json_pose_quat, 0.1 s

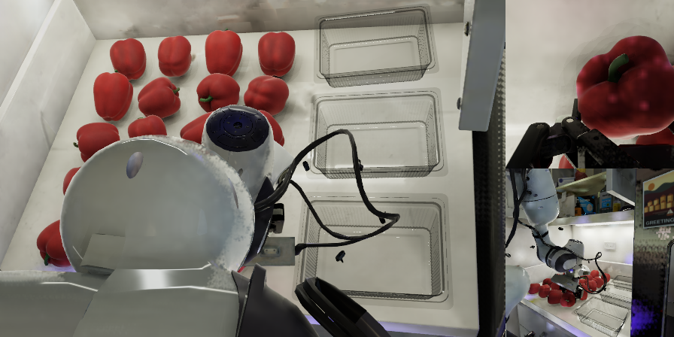R 404 3 43, 13 23 -96, -4 97 23, 76. Camera -34 -200 848, 57 18 -80, 1 -98 -21
{"arm": {"position": [0.404, 0.003, 0.043], "rotation": [0.068, -0.012, 0.991, 0.117], "gripper": 0.076}}

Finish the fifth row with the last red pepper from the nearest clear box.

{"arm": {"position": [0.405, -0.005, 0.037], "rotation": [0.079, -0.014, 0.991, 0.110], "gripper": 0.087}}
